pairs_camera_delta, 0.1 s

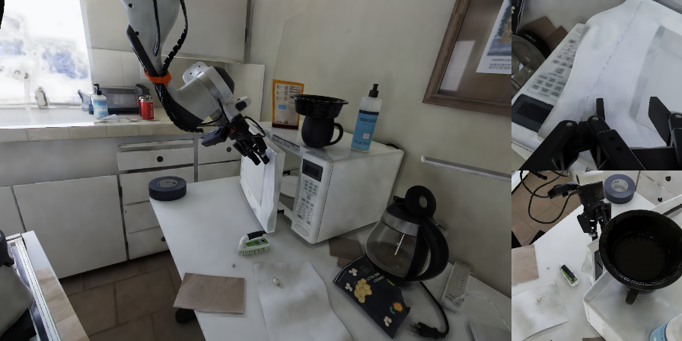R 19 -31 826, 58 74 33, -55 6 84, 48. Camera 540, 9 -92 -38

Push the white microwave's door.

position x=+36 y=-2 z=+17 rotation rx=+0.5 ry=+0.1 rz=-1.5 grip=+1
